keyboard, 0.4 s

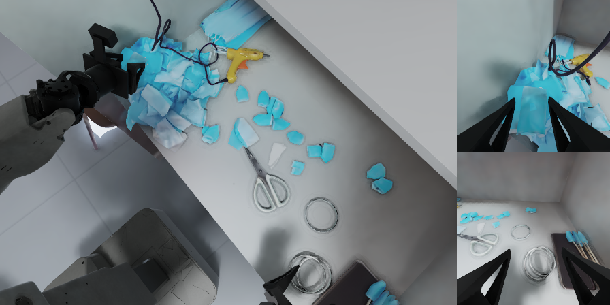R 163 539 -137, 70 36 62, 68 -3 -74, 89. L -237 526 360, 32 55 77, 91 5 -41, 57. Base. Camera 651, 0 97 25, 100 0 0

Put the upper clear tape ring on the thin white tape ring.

L> d2 r3 w2
